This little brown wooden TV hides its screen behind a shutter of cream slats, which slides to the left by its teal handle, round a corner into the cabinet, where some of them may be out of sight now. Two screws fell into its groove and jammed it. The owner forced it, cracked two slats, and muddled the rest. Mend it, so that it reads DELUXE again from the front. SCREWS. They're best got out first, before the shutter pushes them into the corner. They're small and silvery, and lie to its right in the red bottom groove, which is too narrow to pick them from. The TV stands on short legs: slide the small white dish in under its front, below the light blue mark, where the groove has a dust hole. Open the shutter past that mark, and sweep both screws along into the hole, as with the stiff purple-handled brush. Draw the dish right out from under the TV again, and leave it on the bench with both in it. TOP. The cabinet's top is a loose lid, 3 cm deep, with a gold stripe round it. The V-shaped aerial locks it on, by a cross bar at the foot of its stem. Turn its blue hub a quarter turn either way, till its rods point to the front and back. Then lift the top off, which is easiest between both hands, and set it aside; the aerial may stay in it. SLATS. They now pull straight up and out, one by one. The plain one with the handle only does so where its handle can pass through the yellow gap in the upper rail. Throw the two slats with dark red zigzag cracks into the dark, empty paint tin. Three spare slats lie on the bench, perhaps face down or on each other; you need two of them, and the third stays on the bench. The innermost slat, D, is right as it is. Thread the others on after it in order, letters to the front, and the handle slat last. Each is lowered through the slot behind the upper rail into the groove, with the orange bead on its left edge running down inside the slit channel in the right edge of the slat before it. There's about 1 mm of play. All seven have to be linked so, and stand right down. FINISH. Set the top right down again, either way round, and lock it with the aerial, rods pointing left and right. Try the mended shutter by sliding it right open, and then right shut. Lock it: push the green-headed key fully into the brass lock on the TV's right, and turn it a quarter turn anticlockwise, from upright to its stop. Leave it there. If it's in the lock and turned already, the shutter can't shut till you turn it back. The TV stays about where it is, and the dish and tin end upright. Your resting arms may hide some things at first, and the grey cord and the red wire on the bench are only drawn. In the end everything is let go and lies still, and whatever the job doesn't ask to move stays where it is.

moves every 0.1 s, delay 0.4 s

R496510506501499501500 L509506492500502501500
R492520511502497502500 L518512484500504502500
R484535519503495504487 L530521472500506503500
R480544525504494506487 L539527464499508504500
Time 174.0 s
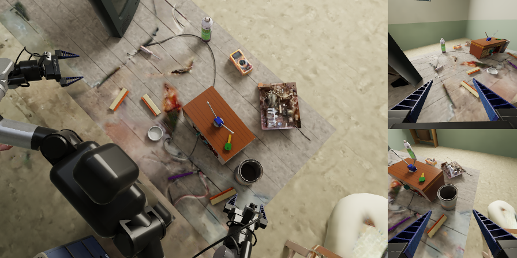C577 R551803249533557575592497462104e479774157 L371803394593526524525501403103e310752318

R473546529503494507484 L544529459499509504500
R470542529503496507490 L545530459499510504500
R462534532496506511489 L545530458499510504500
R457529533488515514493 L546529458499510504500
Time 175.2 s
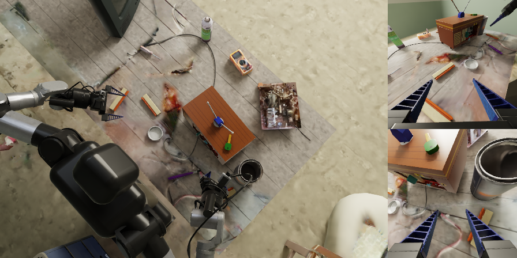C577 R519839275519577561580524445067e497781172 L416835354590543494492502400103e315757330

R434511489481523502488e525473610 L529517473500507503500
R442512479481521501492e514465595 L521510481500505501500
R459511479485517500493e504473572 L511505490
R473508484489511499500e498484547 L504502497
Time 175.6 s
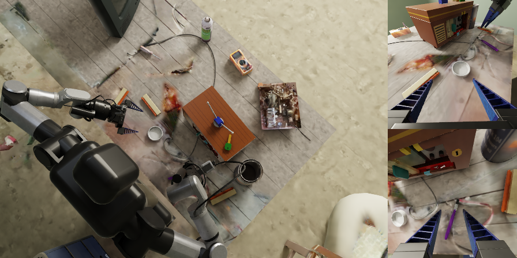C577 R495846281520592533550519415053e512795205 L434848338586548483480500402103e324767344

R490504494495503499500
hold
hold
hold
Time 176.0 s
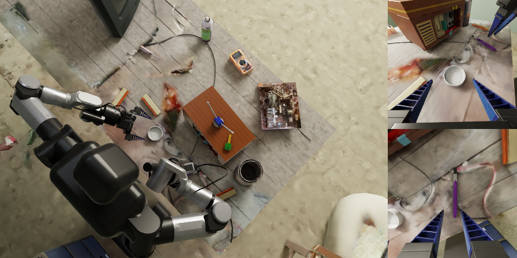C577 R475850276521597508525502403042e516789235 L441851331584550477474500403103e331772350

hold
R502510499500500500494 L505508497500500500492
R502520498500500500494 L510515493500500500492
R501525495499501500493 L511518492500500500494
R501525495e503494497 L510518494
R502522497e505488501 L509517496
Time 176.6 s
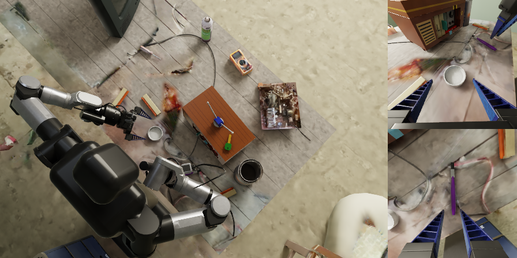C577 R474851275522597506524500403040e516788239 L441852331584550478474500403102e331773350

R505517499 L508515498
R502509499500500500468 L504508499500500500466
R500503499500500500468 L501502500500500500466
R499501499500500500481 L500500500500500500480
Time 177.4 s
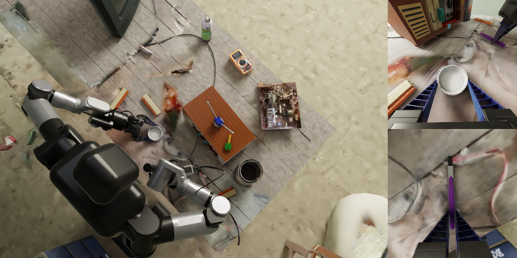C577 R475863274522597505524500403013e517787237 L447862328584550478474500403073e336784351

R499476499 L517491496500499500490
R514476499499501501490e512467495 L532491492500499499490
R528483495498503502490e515460479 L543494488499499498490
R546491491496506502490 L547496487
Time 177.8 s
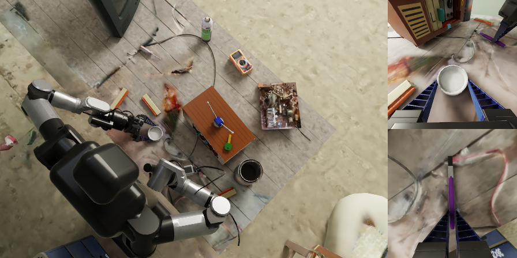C577 R475863274522597505524500403013e517786236 L447862328584550478475500403073e338785352

R553496489495507504490 L546499489
R544498491497507503490 L546500489
R530499494498506502490 L546500488
R513500497499503502490 L546502489
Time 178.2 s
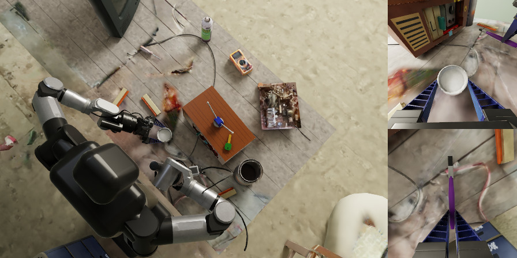C577 R483855271519598501521497402013e521775231 L461860325585549480477500403073e348789356

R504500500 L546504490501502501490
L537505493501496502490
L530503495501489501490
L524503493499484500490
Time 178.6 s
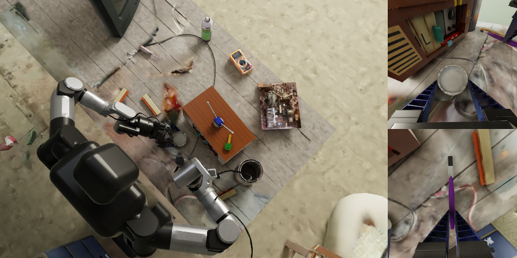C577 R498854268515599495514493401013e523768219 L480860320585549479477499403073e366796358

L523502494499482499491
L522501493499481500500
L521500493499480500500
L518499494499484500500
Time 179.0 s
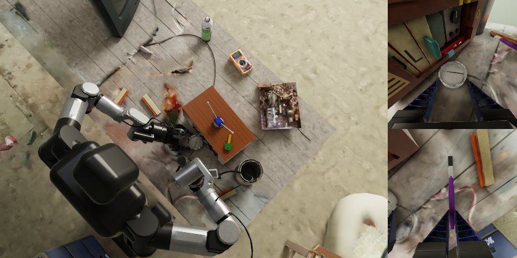C577 R499854268515599495513493401013e523768218 L495862317586550488486501401066e380804354

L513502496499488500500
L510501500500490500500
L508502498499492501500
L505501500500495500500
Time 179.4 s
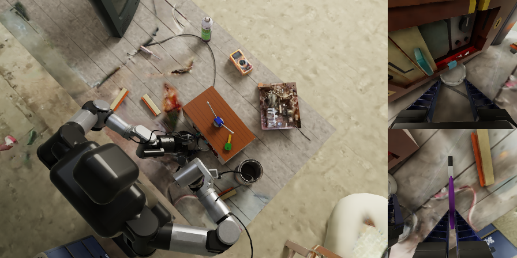C577 R498854268515599495513493401013e523768218 L505862314586550511513500401061e388818339

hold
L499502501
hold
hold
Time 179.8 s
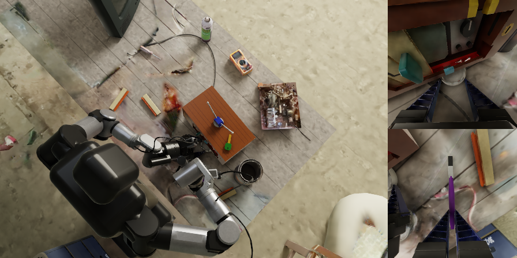C577 R498854268515599495513493401013e523768218 L509862312584550522526500403061e394822330

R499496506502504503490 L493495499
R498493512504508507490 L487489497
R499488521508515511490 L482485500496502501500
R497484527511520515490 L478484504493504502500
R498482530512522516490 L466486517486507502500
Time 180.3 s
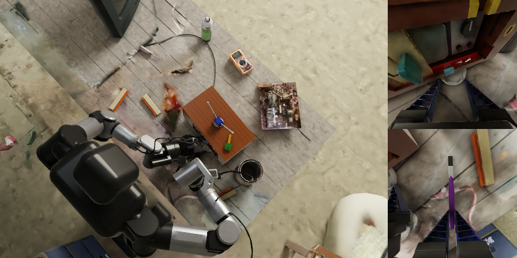C577 R498854268513599495512494401013e523768218 L508862313584550523527500404061e394822330

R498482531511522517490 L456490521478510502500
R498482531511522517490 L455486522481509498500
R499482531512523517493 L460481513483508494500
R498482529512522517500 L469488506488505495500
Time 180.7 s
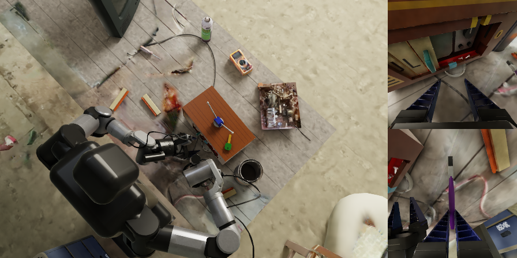C577 R495849278495600507490506401013e523765212 L500857313583554514522492403061e386820336

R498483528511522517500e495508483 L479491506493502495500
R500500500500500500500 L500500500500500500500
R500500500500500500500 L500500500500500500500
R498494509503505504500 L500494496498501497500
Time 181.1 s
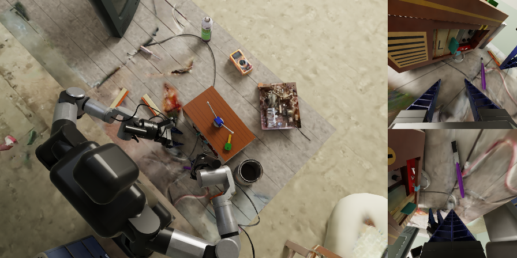C577 R493841291475592529456516412000e522764206 L482852319585552489509465407061e364806351

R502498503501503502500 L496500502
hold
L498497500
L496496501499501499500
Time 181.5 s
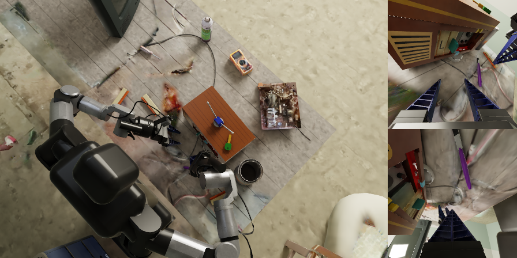C577 R492838295470588537445516418000e521766203 L480851320586549486507461408061e359804352

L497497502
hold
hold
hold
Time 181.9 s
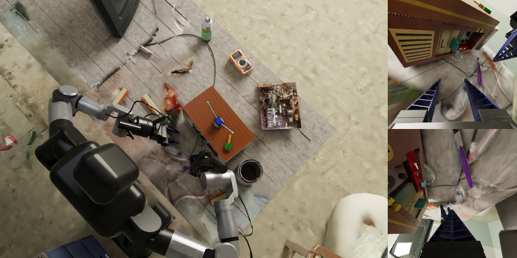C577 R492838296470587538444516419000e521766202 L479850320586549486507460409061e358803352

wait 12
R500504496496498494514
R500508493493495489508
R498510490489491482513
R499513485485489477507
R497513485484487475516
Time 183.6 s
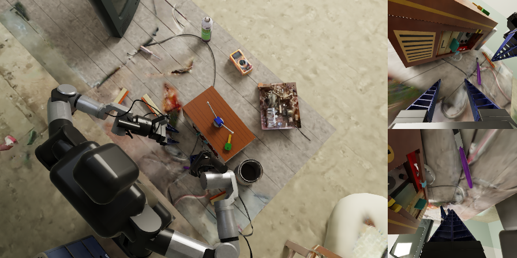C577 R493838295471588537444516419001e521766204 L478850320586548485506460409061e357802353

R499514485484487474512
R499513486484488476516
R499512486485489478511e491511555
R500509490489491483510e490506542
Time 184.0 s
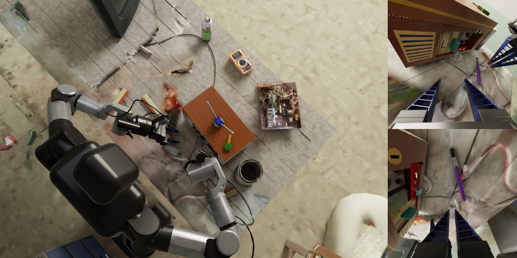C577 R493844290494598517458513410017e523767216 L478850320586548485506460409061e357802353

R499506494493493489505
R501502498497497494500
Re499495505
R502499501e500494501
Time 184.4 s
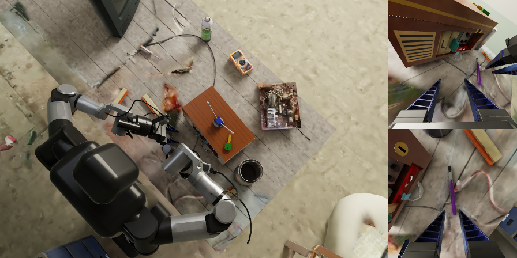C577 R493849283526596496476503403036e521770237 L478850320586548485506460409061e357802353

hold
hold
hold
hold
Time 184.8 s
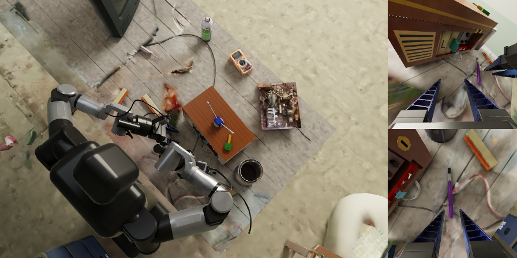C577 R493850282534594493480500402039e519770243 L478850320586548485506460409061e357802353

R500511502500500500496
R499522503
R499526501500499500494
R500525500e498504504
R501522499e498501504
R504517500
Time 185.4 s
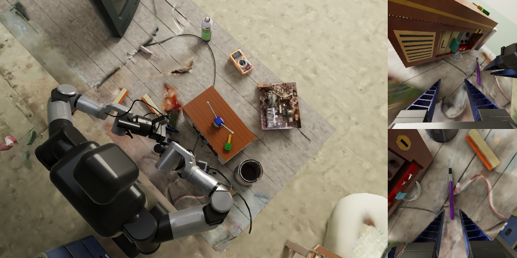C577 R493853283534594493480500402037e519771244 L478850320586548485506460409061e357802353

R502510500499500500467
R500504499499500501468
R499500500500500501481
R499500500500500500488
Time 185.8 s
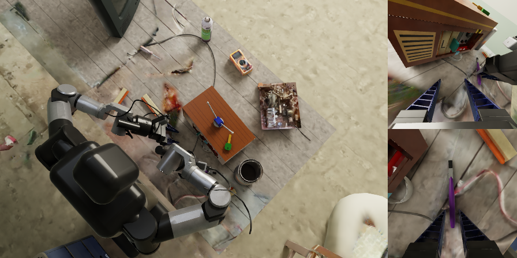C577 R494862283534594494480501402033e518774245 L478850320586548485506460409061e357802353

R499500499500500500488
R499500500500500500488
R499489500
R499478500
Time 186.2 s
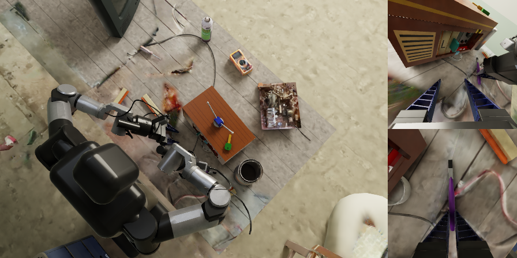C577 R494863283534594493481500402013e518774245 L478850320586548485506460409061e357802353

R502473503505500502490
R504474503508501504490
R508476504516502509490
R511477507523503513490
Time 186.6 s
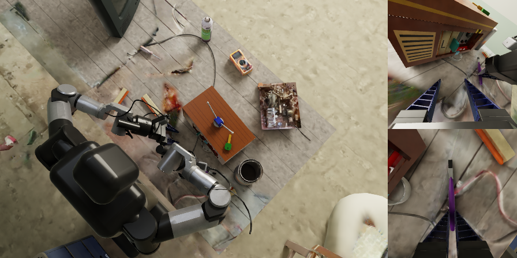C577 R494861283534594492480499402013e518772244 L478850320586548485506460409061e357802353

R513478504525505514490
R511479505526505514490
R510481503524508514490
R508482502522511515490
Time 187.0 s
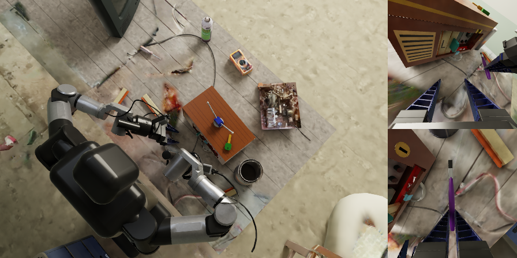C577 R497850285524597509477515404013e522764229 L478850320586548485506460409061e357802353

R506484502522512516490
R506486501522512515490
R507487500521513515490
R507487500521513516490
